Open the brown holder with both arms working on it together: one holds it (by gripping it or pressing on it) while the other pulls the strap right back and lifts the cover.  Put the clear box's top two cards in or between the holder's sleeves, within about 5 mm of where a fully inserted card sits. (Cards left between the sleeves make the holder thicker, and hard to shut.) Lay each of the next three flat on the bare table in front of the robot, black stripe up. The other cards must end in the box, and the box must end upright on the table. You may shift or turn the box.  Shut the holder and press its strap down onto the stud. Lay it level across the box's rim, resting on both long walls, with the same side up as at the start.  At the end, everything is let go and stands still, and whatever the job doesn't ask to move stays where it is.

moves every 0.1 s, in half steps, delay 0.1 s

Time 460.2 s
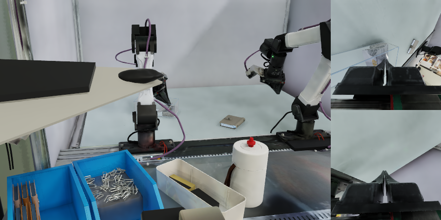C520 R625606592498592539521462590000 L508624604565575511575438480000

L503494495
L503494493
L503494493
L503494493
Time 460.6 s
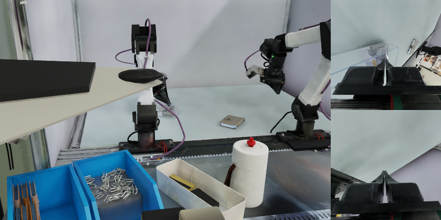C520 R625606592498592539521462590000 L508624604565575511575438479000

L504496497
hold
hold
hold
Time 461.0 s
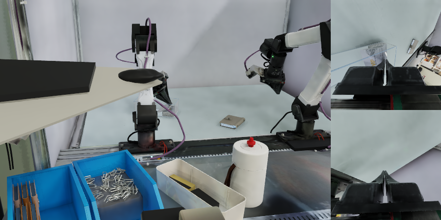C520 R625606592498592539521462590000 L508623604565575512575438478000

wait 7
L498508498
L498514498
L498512498
L498514502
L499516504
